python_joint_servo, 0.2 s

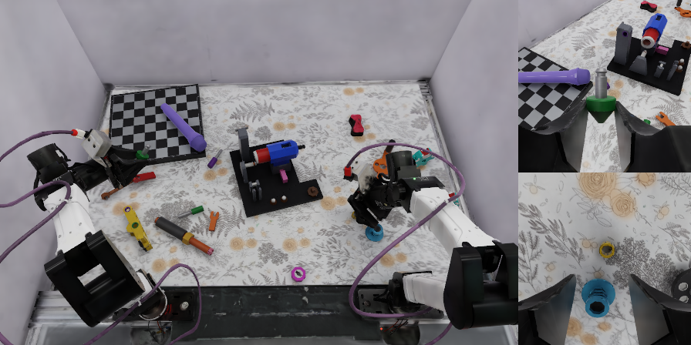R joints 4 70 38 -36 -24 -43, 232 -242 67, 31 42 -85, 79 -62 -1, 56. L joints 36 73 51 -27 82 50, 304 327 234, 66 -74 -11, -75 -66 -2, 29. Camera -181 24 963, 51 2 -86, 0 -100 -2
right.servo_j([0.071, 1.224, 0.668, -0.630, -0.417, -0.743])
right.gripper.move(0.056)
left.servo_j([0.634, 1.274, 0.892, -0.471, 1.428, 0.866])
left.gripper.move(0.029)

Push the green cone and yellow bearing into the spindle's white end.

right.servo_j([0.071, 1.239, 0.671, -0.635, -0.383, -0.755])
left.servo_j([0.638, 1.267, 0.887, -0.493, 1.450, 0.851])
left.gripper.move(0.015)
